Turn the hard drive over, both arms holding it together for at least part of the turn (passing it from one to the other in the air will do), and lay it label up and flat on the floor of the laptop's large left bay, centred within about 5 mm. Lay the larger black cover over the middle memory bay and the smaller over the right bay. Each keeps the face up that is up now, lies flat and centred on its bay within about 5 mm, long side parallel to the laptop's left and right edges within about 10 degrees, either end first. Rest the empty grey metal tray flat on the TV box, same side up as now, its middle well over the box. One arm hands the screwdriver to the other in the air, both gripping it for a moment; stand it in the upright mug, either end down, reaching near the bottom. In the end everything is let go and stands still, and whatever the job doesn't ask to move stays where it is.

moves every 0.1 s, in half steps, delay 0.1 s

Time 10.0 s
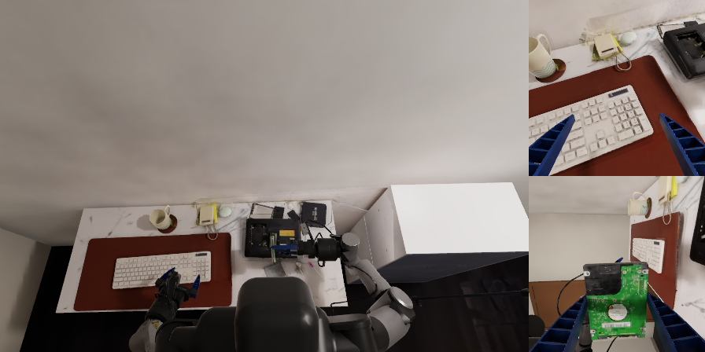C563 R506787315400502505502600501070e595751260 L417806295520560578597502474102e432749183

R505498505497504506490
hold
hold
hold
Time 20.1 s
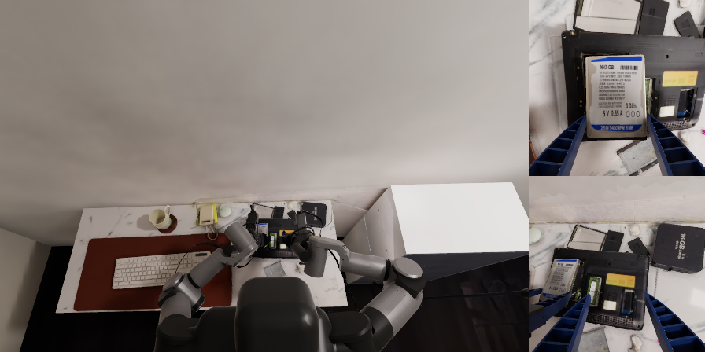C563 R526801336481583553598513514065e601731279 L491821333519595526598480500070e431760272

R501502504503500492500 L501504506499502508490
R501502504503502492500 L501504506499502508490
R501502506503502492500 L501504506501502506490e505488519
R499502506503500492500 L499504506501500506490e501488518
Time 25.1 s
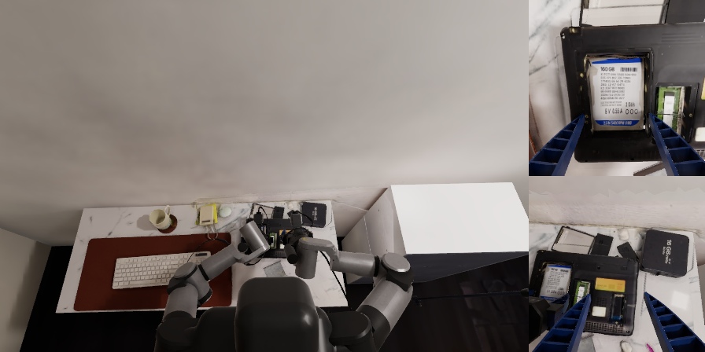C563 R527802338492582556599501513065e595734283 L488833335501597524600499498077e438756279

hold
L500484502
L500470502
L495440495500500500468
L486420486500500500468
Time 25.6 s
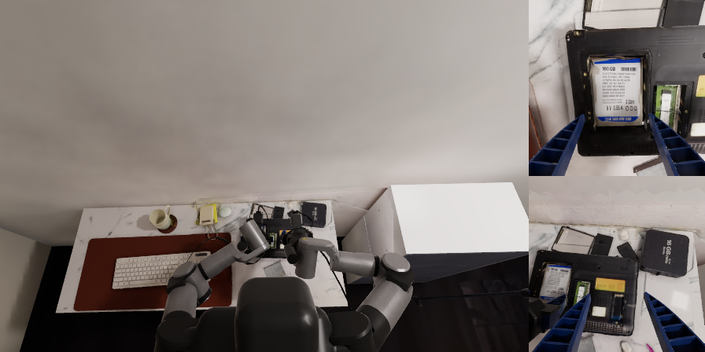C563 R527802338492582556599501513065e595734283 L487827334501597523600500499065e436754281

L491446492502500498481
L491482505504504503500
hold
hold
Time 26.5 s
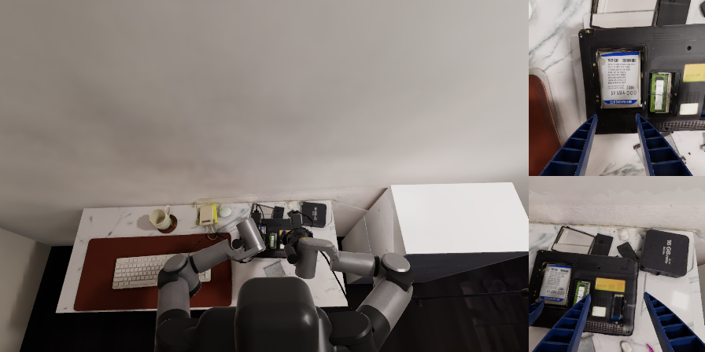C563 R527802338492582556599501513065e595734283 L487821331505598519600495496046e429751283

L497516459477504478500e474520471
L496514453474504471500e470524462
L494508452475504467500e465524456
L494500454478504462500e462524449
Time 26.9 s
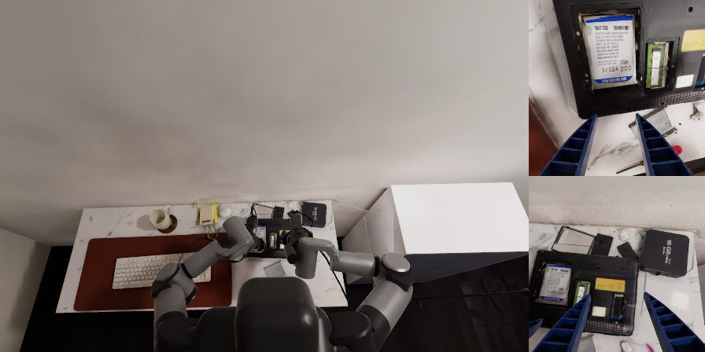C563 R527802338492582556599501513065e595734283 L487824321525597501597475493046e423755276

L490492462481502456500e459524442
L480482472488498453500e458522436
L470474483496496453500e455520430
L459466493504492452500e456514426
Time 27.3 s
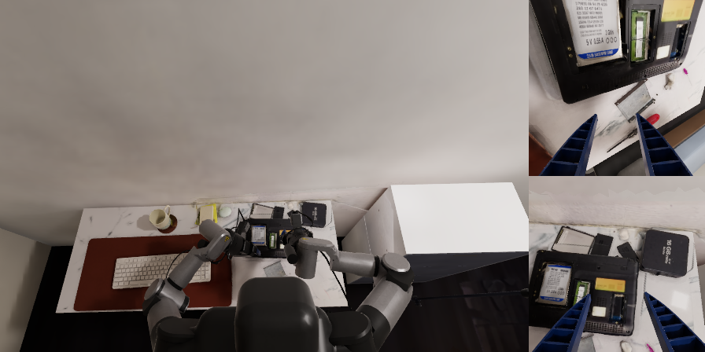C563 R527802338492582556599501513065e595734283 L484820315556583492582444494046e415759264

L445460503510488453500e456510422
L429456510517486458500e458504422
L416452516524482466500e460500422
L406450519527480470500e465494421
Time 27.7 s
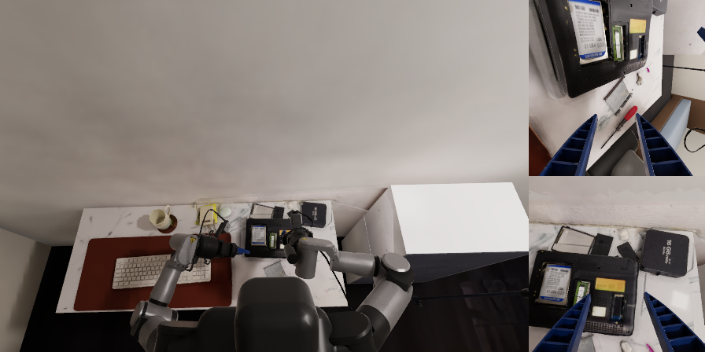C563 R527802338492582556599501513065e595734283 L472810317579561507561422490046e407760249

L398448517530478477500e468490426
L394450515531478483500e472486428
L397450511532480489500e474484435
L403454508529480495500e479482444
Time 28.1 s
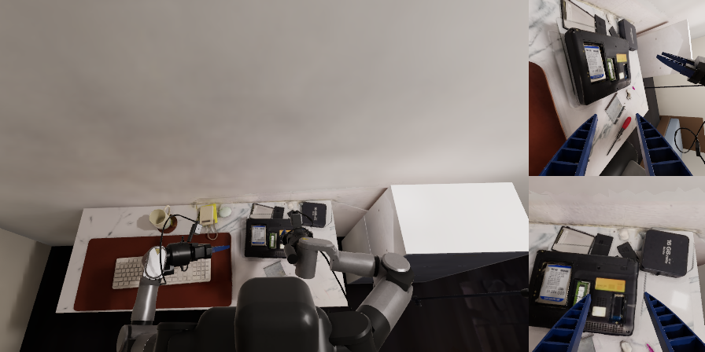C563 R527802338492582556599501513065e595734283 L452798320584545531552417478046e401758235

L414458504525482498500e484484451
L429466500520486499500e486486463
L447474501516490501500e490488474
L468486499508494501500e494492485
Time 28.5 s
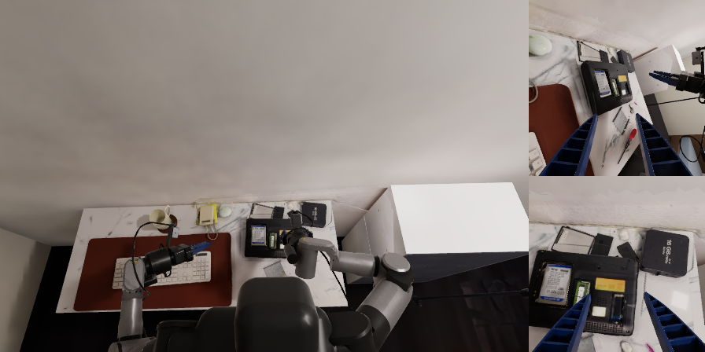C563 R527802338492582556599501513065e595734283 L438791321581537546554421470046e398755227

L486494500e497496493
L496498499
hold
hold
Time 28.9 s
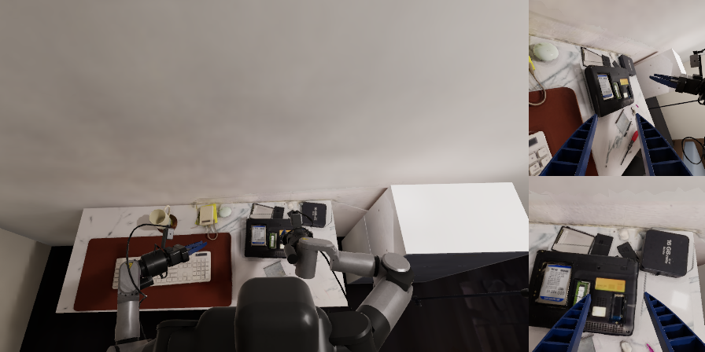C563 R527802338492582556599501513065e595734283 L436790321580537547554422470046e398754226

hold
R499502506e496502501
R495510517500502500500e489506506
R486518532e478512510
R482528546500504500500e467516517
R478536557500508502500e458518519
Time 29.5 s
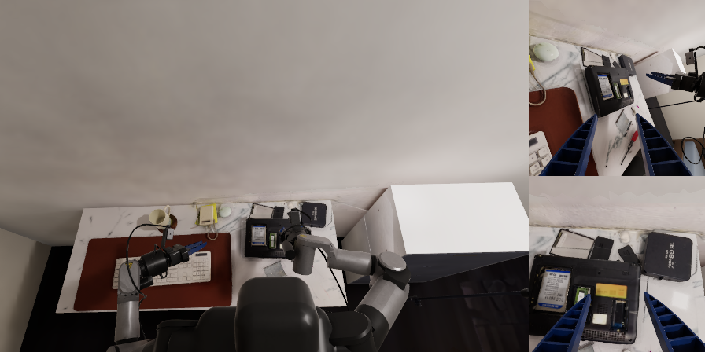C563 R525806344493582556599501511065e590736285 L436790321580537547554422470046e398754226

R475542565500508502500e450520522
R475546567500508500500e444520521
R477548565500508500500e440518520
R475548563500506500500e438516518
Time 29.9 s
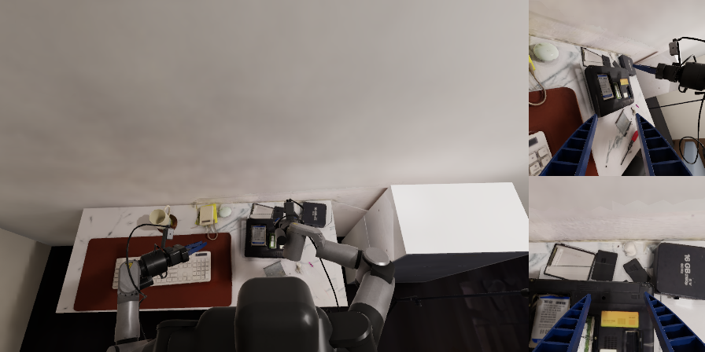C563 R520815357495582556600502505065e580740289 L436790321580537547554422470046e398754226

R478548557498506500500e436514518
R481544550498506500500e435512515
R485538542498506498500e439508512
R486534534500506498500e444506509
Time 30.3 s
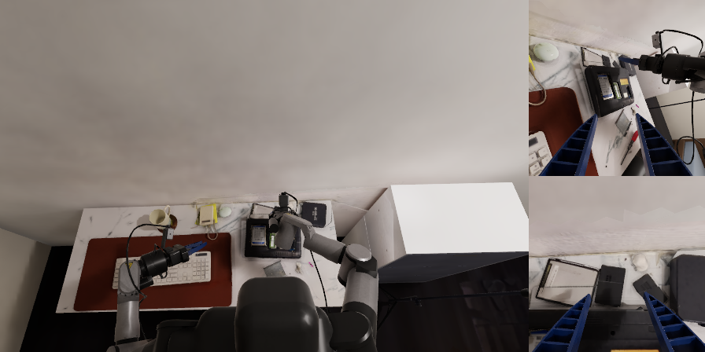C563 R516824367498583556600501501065e568742292 L436790321580537547554422470046e398754226

R487526526e454504506
R493520517498502498500e465502504
R496512510e477500502
R497502506e490500500
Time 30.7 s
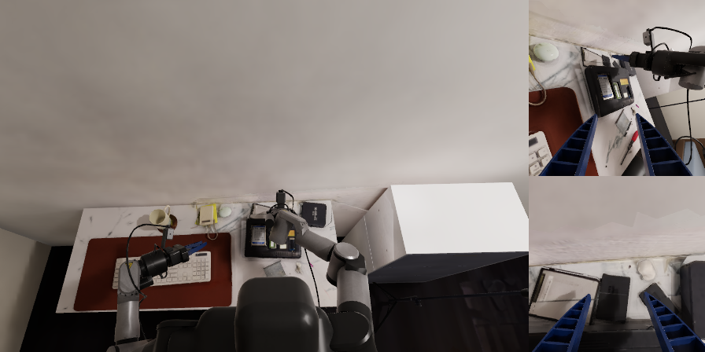C563 R514828371500583555600500499065e561743293 L436790321580537547554422470046e398754226

hold
hold
hold
hold
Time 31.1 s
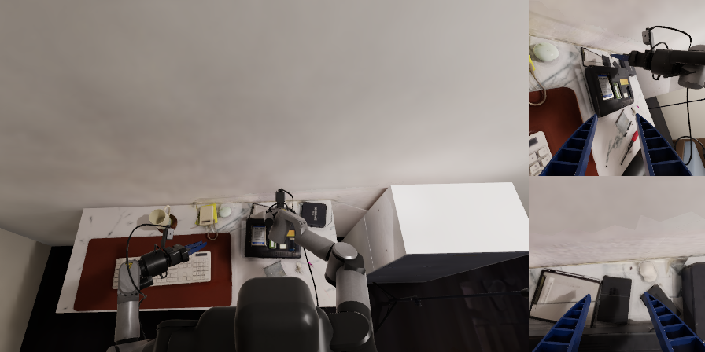C563 R514828371500583555600500499065e560743293 L436790321580537547554422470046e398754226

R500514500500502500460
R502526500500502500460
R503532496500500500460
R503526496500500500477
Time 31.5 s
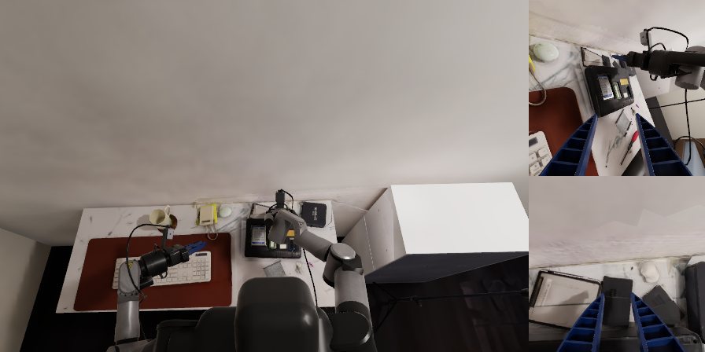C563 R514832372500583556600501499020e558744292 L436790321580537547554422470046e398754226

R501528496500500500489
R500530498
R503528496
R503524496
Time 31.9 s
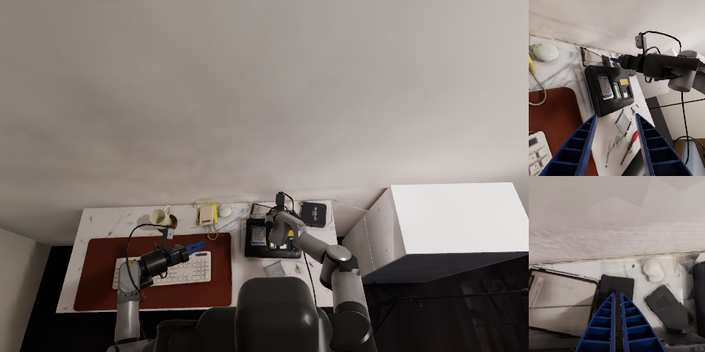C563 R514837372500583556600501499007e555746291 L436790321580537547554422470046e398754226

R500522498
R501518496
R500514498
R500512498
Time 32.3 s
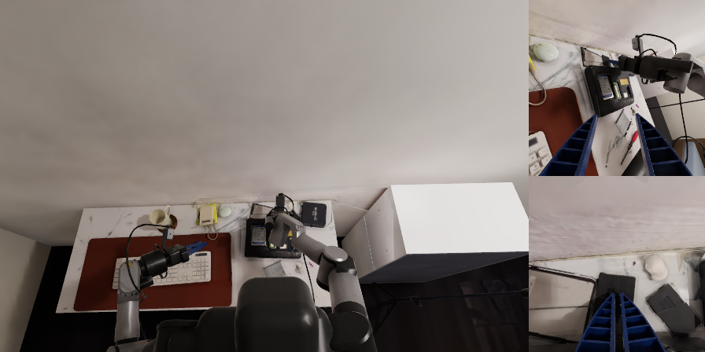C563 R514840372500583556600501499007e553746290 L436790321580537547554422470046e398754226

R500512498
R500510498
R500506498e495494505
R501504496e499492506
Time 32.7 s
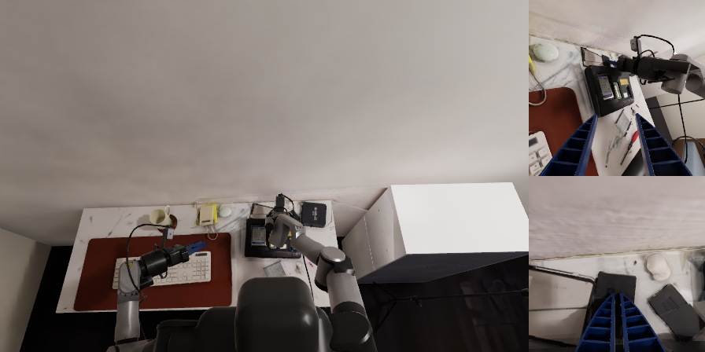C563 R514841372500583556600501498007e551746290 L436790321580537547554422470046e398754226

R506504501
R510504504
R511504504
R513504504
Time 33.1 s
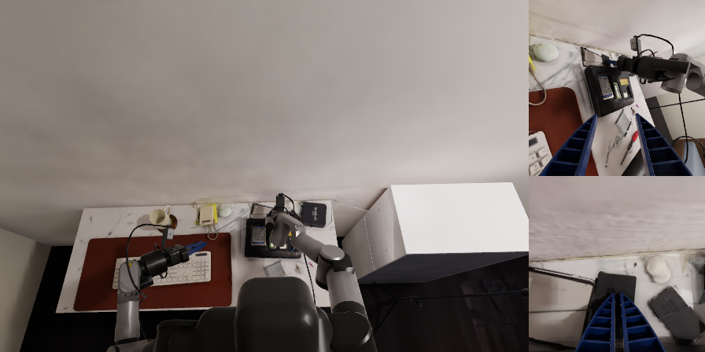C563 R515841373499583556600501500006e551745291 L436790321580537547554422470046e398754226

R513504504
R513504504
R512504502
R510504500
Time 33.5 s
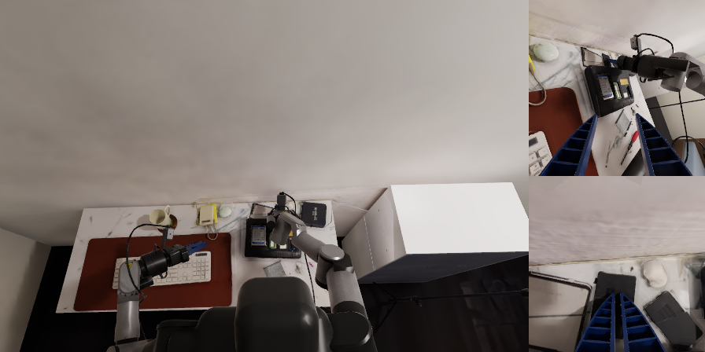C563 R516841374499583556600501500006e551745291 L436790321580537547554422470046e398754226

R508504499
R508498499
R507492497
R502484498498500500540
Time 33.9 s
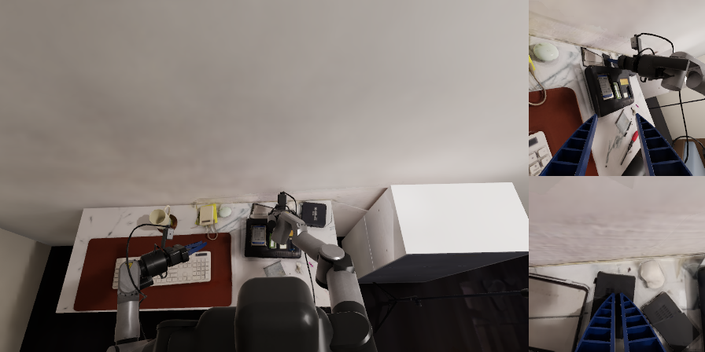C563 R517840374500583556600501499006e552745292 L436790321580537547554422470046e398754226

R500480498498500500540
R502484502500500500540
R497492504502500500522
R500498502500500500509
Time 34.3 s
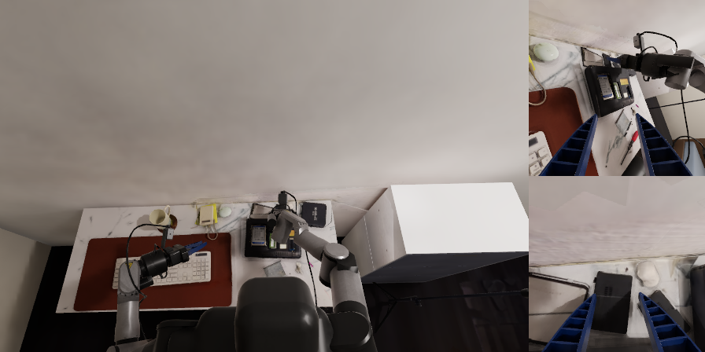C563 R517838374500583556600500499060e554744292 L436790321580537547554422470046e398754226

hold
hold
hold
hold
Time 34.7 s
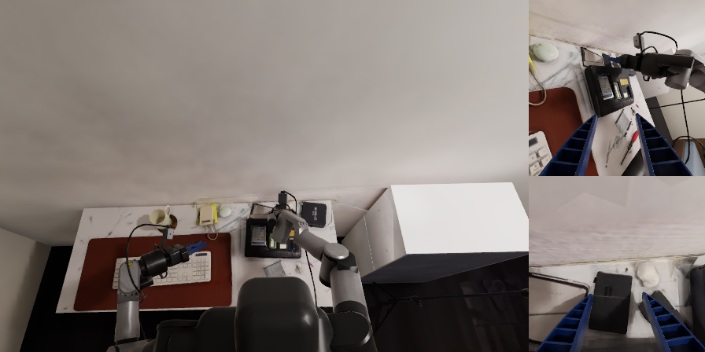C563 R517838374500583555600500499061e553744292 L436790321580537547554422470046e398754226

hold
R491504492494506501500
R485510483490512500500
R486506489494508501500
R497510495
R504514501
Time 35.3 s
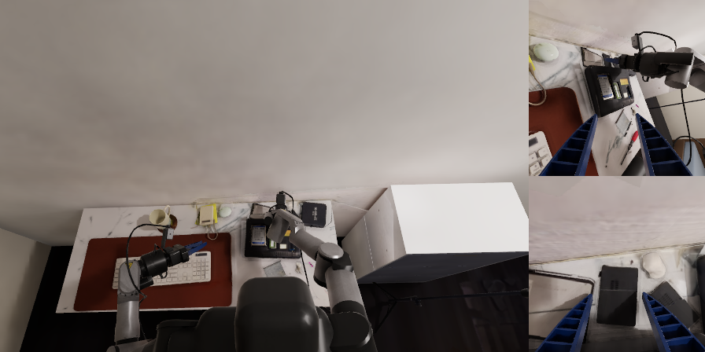C563 R515840372503586552600501494061e549744292 L436790321580537547554422470046e398754226

R500516498
R498512498
R500510498
R500508498
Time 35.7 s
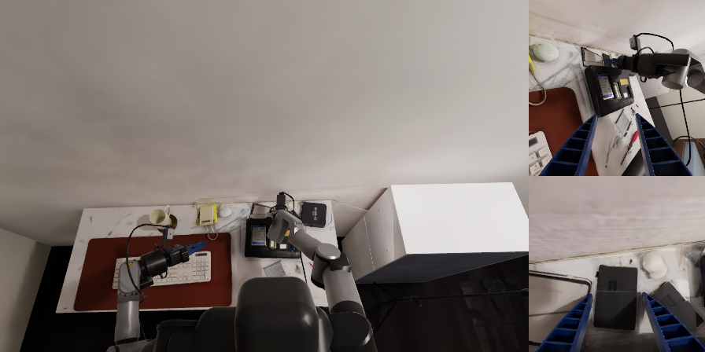C563 R515842372502586551600501494061e547744292 L436790321580537547554422470046e398754226

R500504500498500500474
R500504498498500500474
R501504496500500500485
R501504496500500500487
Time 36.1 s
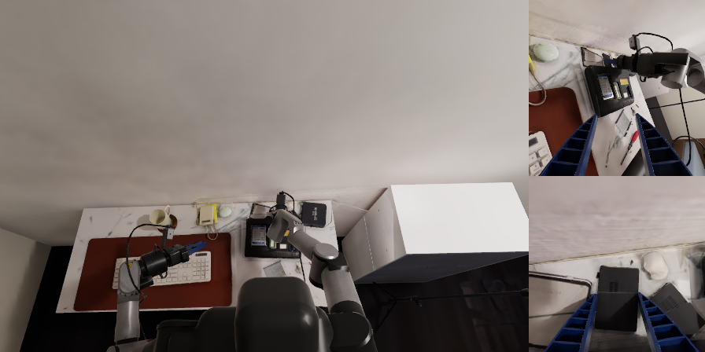C563 R515842372502586551600501494049e546744292 L436790321580537547554422470046e398754226

R503504496498500500487
R503504496498500500487
R502472498
R502442500
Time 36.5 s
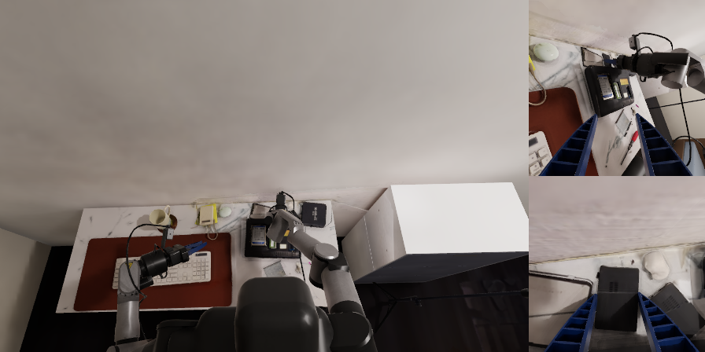C563 R516841371503586550600500493049e549743293 L436790321580537547554422470046e398754226

R497424508
R493420507
R490434496e539470519
R490450486e534476514
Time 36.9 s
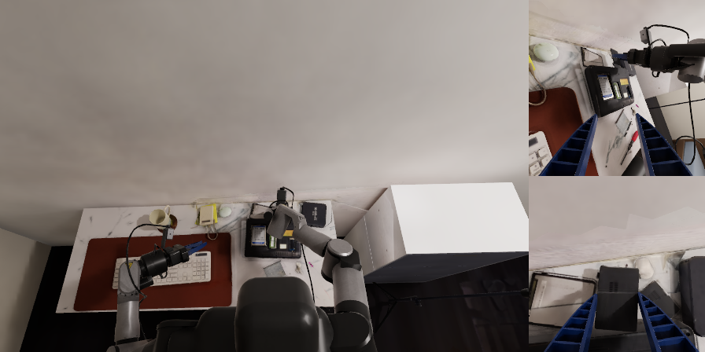C563 R515827371503586550600501493049e557740295 L436790321580537547554422470046e398754226

R496474489
R498490498
hold
hold
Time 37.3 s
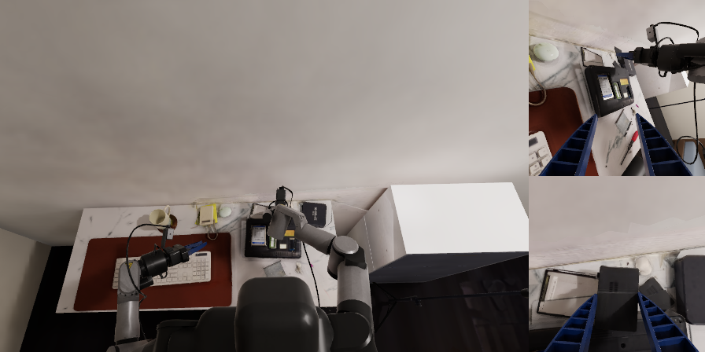C563 R514824370502586550600501494049e561738297 L436790321580537547554422470046e398754226

hold
R499502492502498498490e503504496
R495512467503494494490e510514490
R489528431501490492490e520528477
R482534404503486494490e528538468
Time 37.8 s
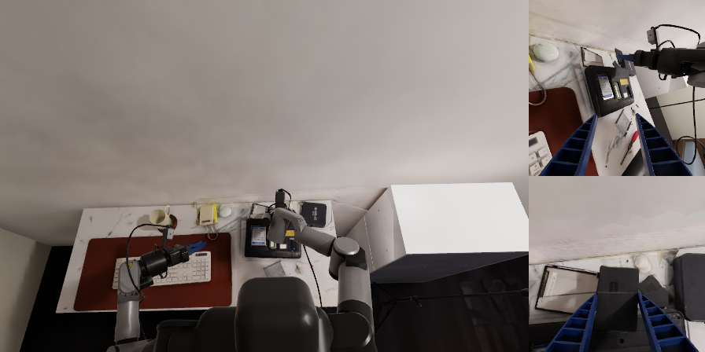C563 R514825364504585553600497497049e563740294 L436790321580537547554422470046e398754226

R475530386504484499490e535540459
R472522378504484501490e536540457
R471510384503488505490e531536459
R474502404503492509490e526528464
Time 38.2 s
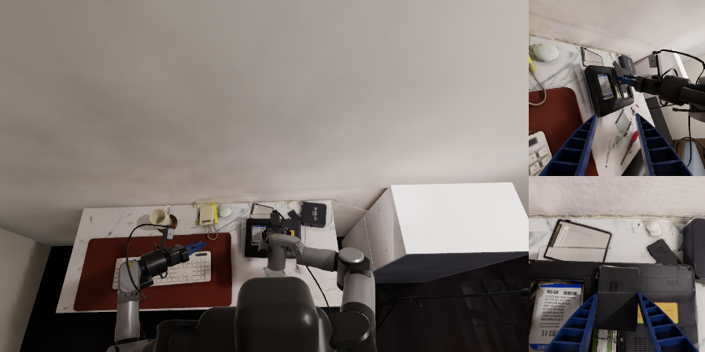C563 R509828343498582557600497507049e569747288 L436790321580537547554422470046e398754226

R484500438501494506490e518518477
R494502473e508508489
R499502492
R500500498
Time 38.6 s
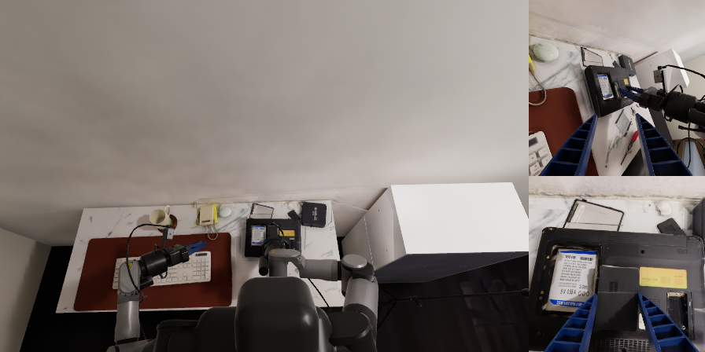C563 R506828335495582558600500509049e571750284 L436790321580537547554422470046e398754226

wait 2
R500510498
R502520498
R501524496
R500520498
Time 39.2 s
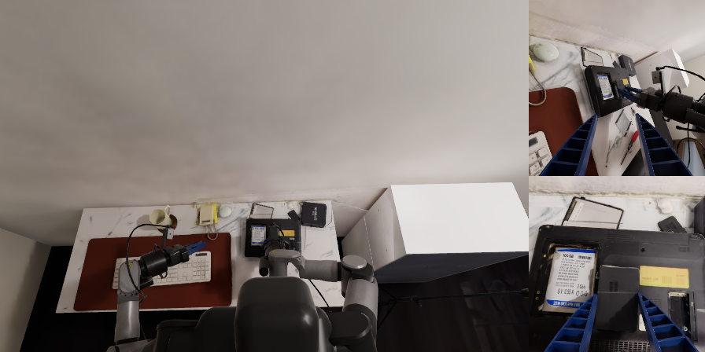C563 R507831335495582558600500509049e571750283 L436790321580537547554422470046e398754226

R498514498
R500508498
R498504498
hold
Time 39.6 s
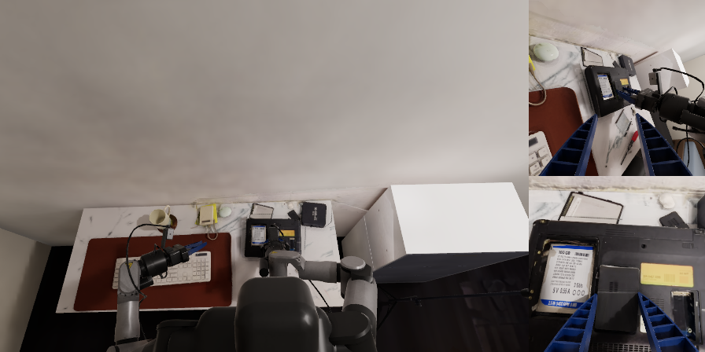C563 R507833335495582557600500509049e571751283 L436790321580537547554422470046e398754226

R498502500500498500514
R498502500500498500509
R500502500500500500505
hold
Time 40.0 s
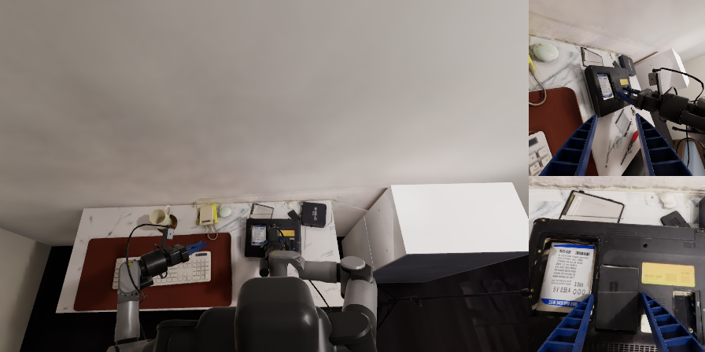C563 R507833335495582557600500510057e571751283 L436790321580537547554422470046e398754226

hold
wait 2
R500488500
R500476500
R509450520
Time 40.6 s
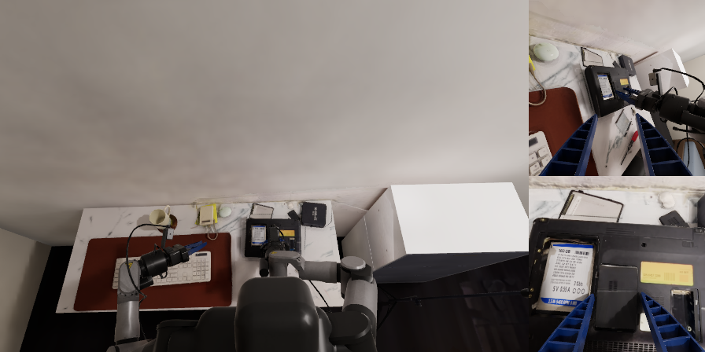C563 R507831334495582557600500509057e572750284 L436790321580537547554422470046e398754226

R520430538
R526420551
R524422549
R513450533
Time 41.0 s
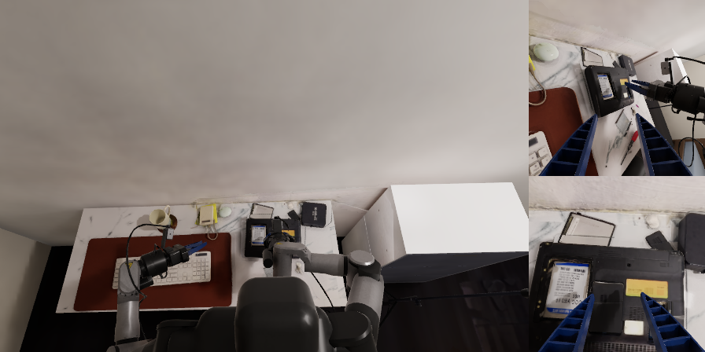C563 R512818341495582556600500510057e576745287 L436790321580537547554422470046e398754226

R504478515
R498496500
hold
hold
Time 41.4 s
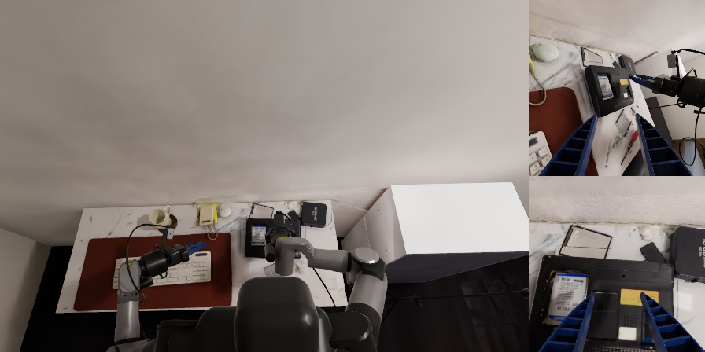C563 R512816343495582557600500510057e578742289 L436790321580537547554422470046e398754226

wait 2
R503504507498498500500e500498502
R511518520494496497500e499494506
R526536541491494494500e496492510
R537544559489494492500e494488511
R549544573489496494500e492486513
